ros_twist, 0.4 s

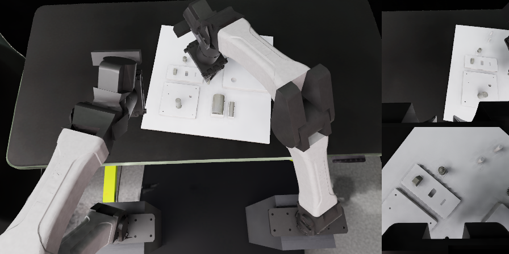R 406 -12 69, 23 14 -96, 51 -86 0, 10. L 295 188 160, 70 1 -71, -1 -100 -2, 25. Camera -8 54 786, 35 -1 -94, -4 -100 0

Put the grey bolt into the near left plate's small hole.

right_twist: {linear: {x: -0.026, y: 0.056, z: -0.008}, angular: {x: -0.01, y: 0.05, z: 0.12}}
right_gripper: {position: 0.000}
left_twist: {linear: {x: 0.000, y: 0.000, z: 0.000}, angular: {x: 0.00, y: 0.00, z: 0.00}}
left_gripper: {position: 0.025}
